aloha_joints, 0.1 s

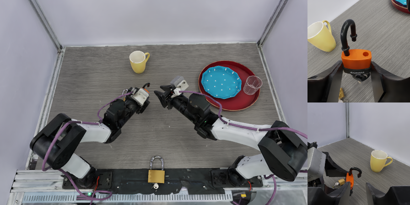R joints 46 78 35 44 2 -5, 304 1 216, 71 70 1, 70 -71 7, 30. L joints -36 88 24 58 -2 18, 340 74 124, 81 -57 -12, -57 -76 -32, 48. Camera -173 7 954, 49 2 -87, -1 -100 -3
[-0.634, 1.541, 0.418, 1.004, -0.032, 0.321, 0.55, 0.811, 1.367, 0.609, 0.766, 0.028, -0.080, 0.35]

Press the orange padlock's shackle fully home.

[-0.620, 1.552, 0.422, 1.159, 0.006, 0.344, 0.04, 0.820, 1.376, 0.620, 0.828, 0.006, -0.104, 0.34]
